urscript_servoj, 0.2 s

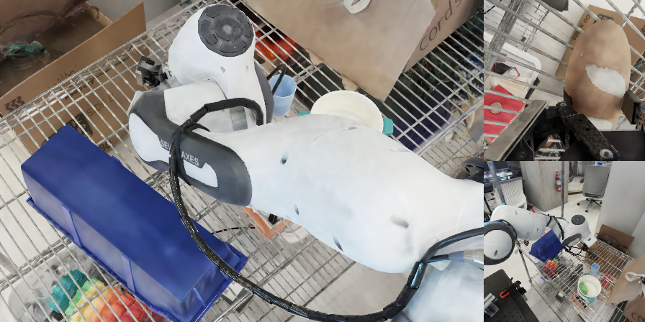R joints 23 78 -28 -56 47 155 38, 871 95 52, 48 5 -88, 70 58 41, 53. Camera 337 332 855, 38 -28 -88, -60 -80 0
servoj([0.4056, 1.3574, -0.4856, -0.9811, 0.8167, 2.6968, 0.6611])
rq_move(103)

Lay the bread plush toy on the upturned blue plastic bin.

servoj([0.4006, 1.3661, -0.4816, -0.9657, 0.8191, 2.7049, 0.6607])
rq_move(219)
